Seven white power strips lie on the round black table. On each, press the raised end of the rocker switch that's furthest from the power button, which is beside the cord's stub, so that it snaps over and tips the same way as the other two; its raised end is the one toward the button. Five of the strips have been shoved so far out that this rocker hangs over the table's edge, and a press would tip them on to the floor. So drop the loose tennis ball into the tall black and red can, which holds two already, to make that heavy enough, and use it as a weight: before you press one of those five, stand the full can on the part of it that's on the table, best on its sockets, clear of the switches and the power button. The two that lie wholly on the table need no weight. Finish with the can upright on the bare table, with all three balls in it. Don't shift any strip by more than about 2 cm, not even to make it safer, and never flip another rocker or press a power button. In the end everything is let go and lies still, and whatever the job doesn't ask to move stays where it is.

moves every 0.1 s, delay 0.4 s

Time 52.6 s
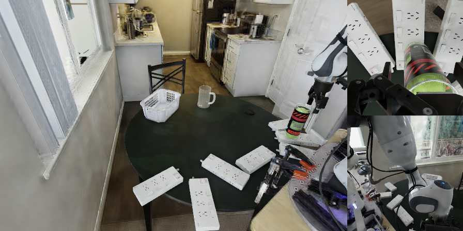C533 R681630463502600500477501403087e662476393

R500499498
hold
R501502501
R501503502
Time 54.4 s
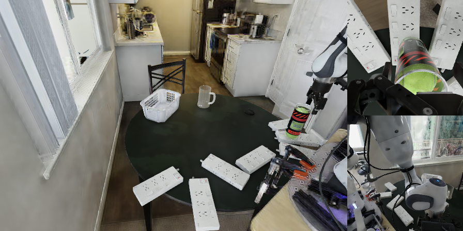C533 R674631460501600500478501402087e662475392

R497501504
R500500503
R500500503499500499460
R500500502499500499460
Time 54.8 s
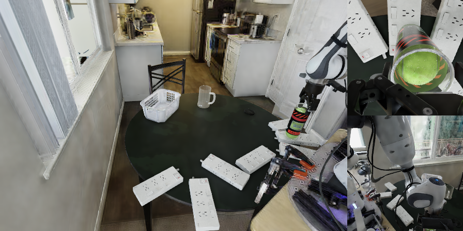C533 R668633462499600500482500402087e661476394

R499501501499500499460
R500501500499500499460
R501501499499501500460
R501501499499501500460
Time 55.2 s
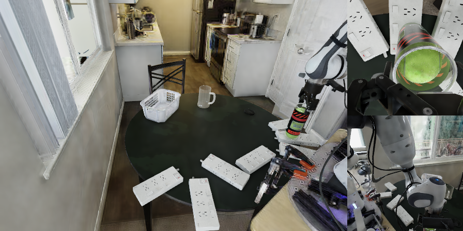C533 R668632463499600501482500402075e661477394

R501501499
R501501498
R501501498
hold
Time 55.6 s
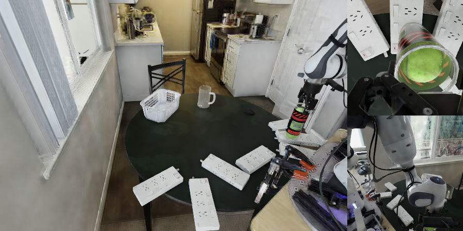C533 R668632463500600500482500402075e660477394

R500489499500499500490
R500478499500497500490
R502462511500494500490
R504446523501490499490
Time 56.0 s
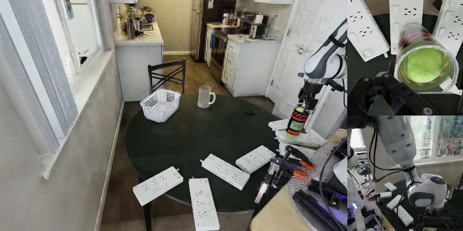C533 R668633463500600500482500402075e660477394

R506448537502489499490
R508458544502489499490
R507472546502489500490
R507488545501490501490
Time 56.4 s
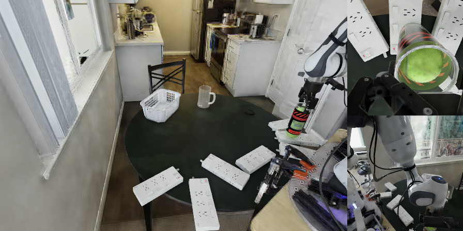C533 R668629465500600498484498401075e659475394

R506499543501490501490
R504505540501491502490
R503507535502492502490
R502504530502493501490
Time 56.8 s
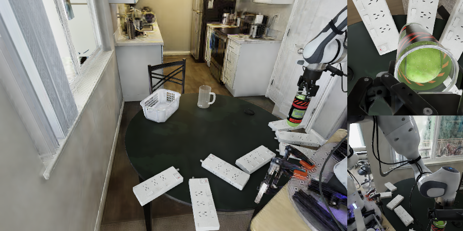C533 R671619477502600499492500400075e659475393

R501504522502494501490
R501504516501495501490
R501503512501495500490
R501503510501495500490
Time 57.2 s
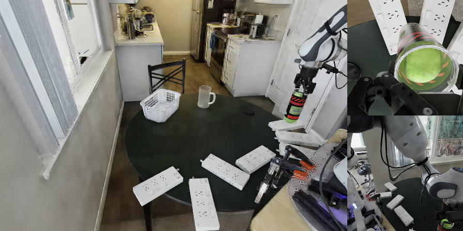C533 R672621485502600500497500400075e660480397

R501503509501495500490
R502502509502495500490
R503502509502495499490
R503499508502496499490
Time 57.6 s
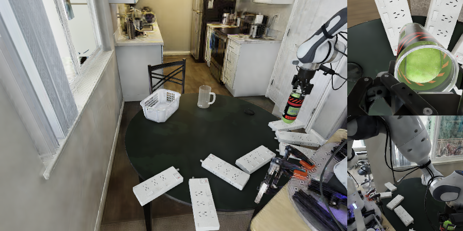C533 R672625488501600499499500400075e661484400

R504496508502496499490
R504494507502496499490
R504493507502496499490
R504492506502496499490
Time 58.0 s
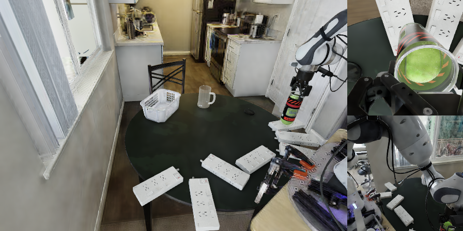C533 R672627489500600499500499400075e662486401

R504492505502496499490
R503493504502497499490
R502495502
R501496501
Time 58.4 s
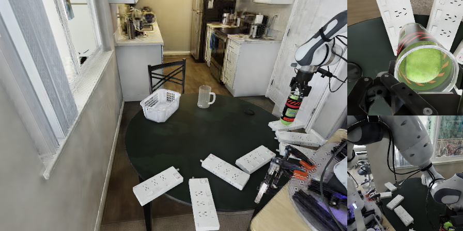C533 R672628490500600499501499400075e662487401

R500496500
R500497499
R500497499
R499498498
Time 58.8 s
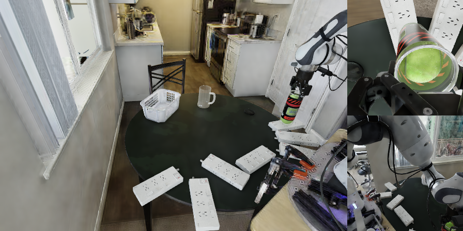C533 R672627491501600500503500400075e662487401

R499498498
R498499497
R498500497
R498500497
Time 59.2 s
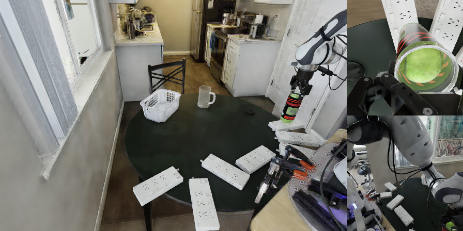C533 R673626492501600501504501400075e662487401

R499500498
hold
hold
hold
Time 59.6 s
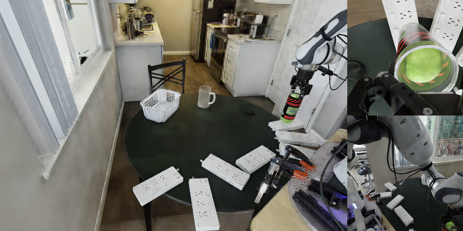C533 R673626491501600501504501400075e662486401

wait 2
R500507501
R499513502499500501490
R500517502
R500520503
R501522505499501501490
R502522507
R504518509
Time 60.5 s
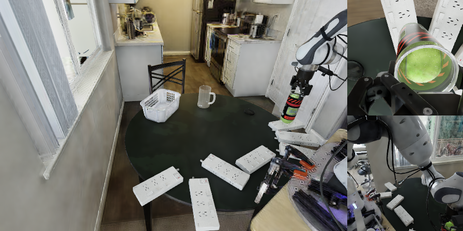C533 R672627490501600501504501400075e662486401

R505514510
R505511510
R505509509
R504509509500501500514
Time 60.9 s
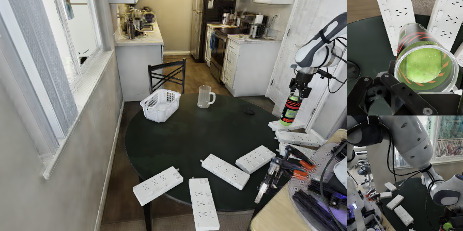C533 R671630489499600500504500400075e663488402

R504508507500501500512
R502507505499500500512
R500505503499500500507
R499503500
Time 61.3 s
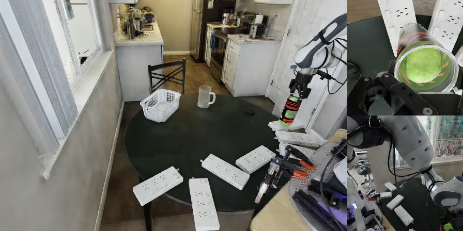C533 R672631490499600500503500400075e663489402

R498502498
R498500497
R499499497
R500498497
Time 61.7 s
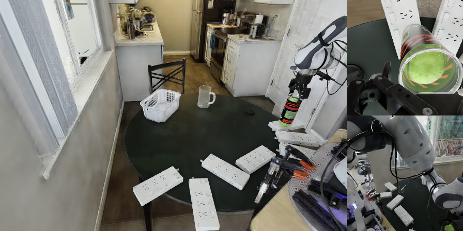C533 R673633492499600501502501400087e664492403

R500498498
R500498498
R511498499501500502500
R522497499503500503500
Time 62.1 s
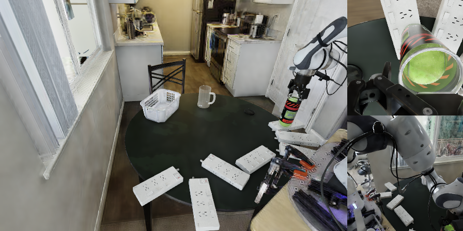C533 R673633492500600500503500400087e663492404

R535496500504500505500
R544497501506501507500
R546498503507501509500
R540508512509500512500
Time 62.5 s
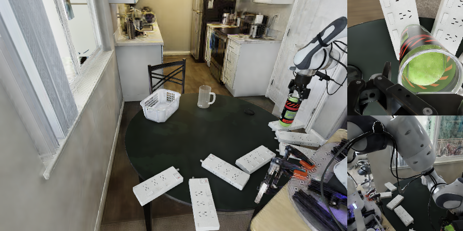C533 R674633492499600500503500400087e664492403

R534518520511500514500
R524523524511500514500
R511532530511501513460
R500537535511501513460
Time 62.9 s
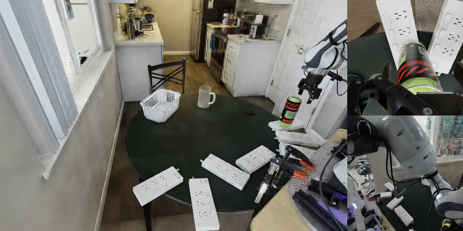C533 R689632491494600504503504400087e672495400

R493540539511501513460
R491543539512501513460
R493546537512502513460
R495546534512502513460
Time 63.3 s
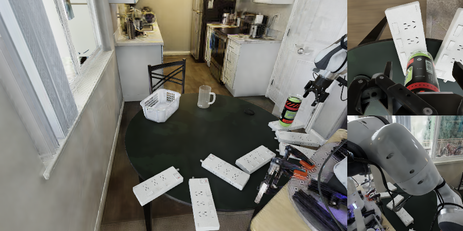C533 R695639495482598511503512401074e681505398

R498546528509502510460
R500542522507503507465
R501537518504503504475
R501530515503502503484
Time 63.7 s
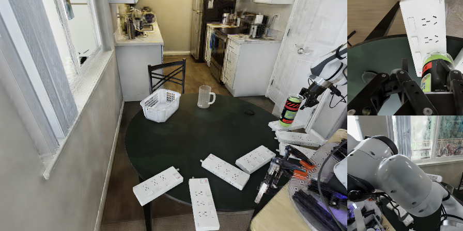C533 R692650503473595518503520402040e684519399

R500522514503502502494
R500517512503502501500
R501514510502502501500
R501512508
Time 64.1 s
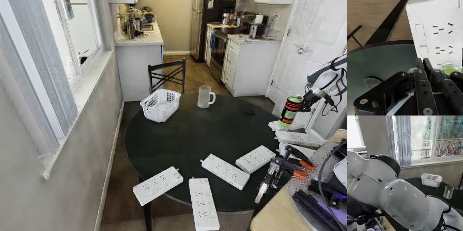C533 R691664507467592523501524403000e683535400

R502511506
R502510505
R502510504e491513503
R501510504e491512504
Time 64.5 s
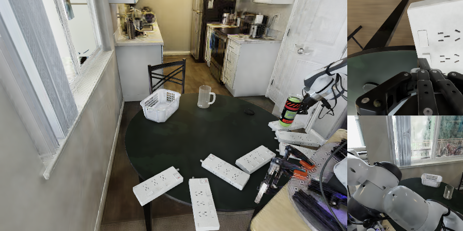C533 R690668508467592523501525403000e681541401

R502507503
R502505503
R503503502
R505502502
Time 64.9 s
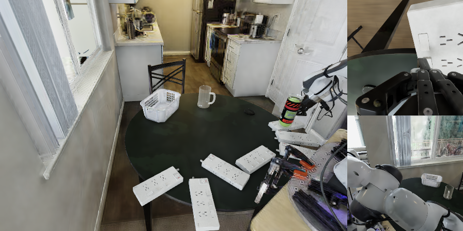C533 R689671509467591524500526403000e679544402

R505502501
R504502501
R503502500
R501502500
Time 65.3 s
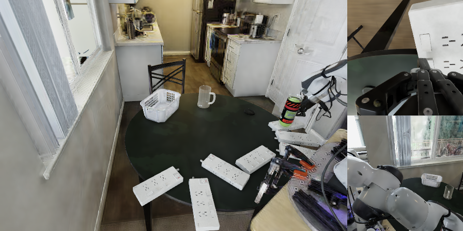C533 R689672509467591524500526403000e678545402

hold
hold
hold
hold
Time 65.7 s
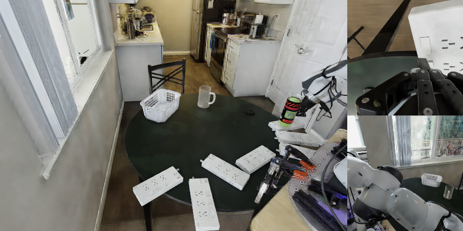C533 R690672509467591525499526403000e678546402

hold
R501502501
R502505502
R503508503501501499500
R502507503
R501509502
R502509502
